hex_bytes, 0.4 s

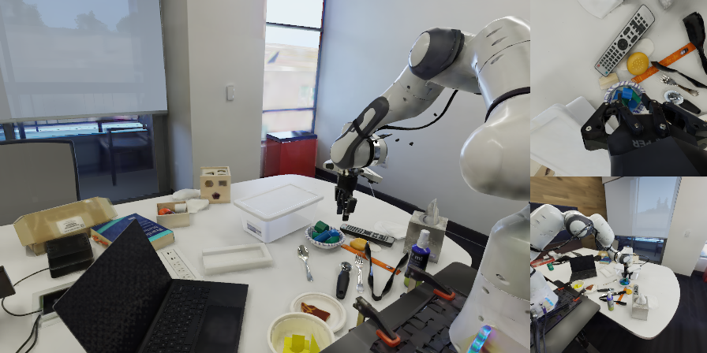R 307 534 1080, 1 100 0, 17 0 -98, 51. Camera 650, 1 34 94, 100 -4 0

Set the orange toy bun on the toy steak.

9FE8E79607FE7FC26C006
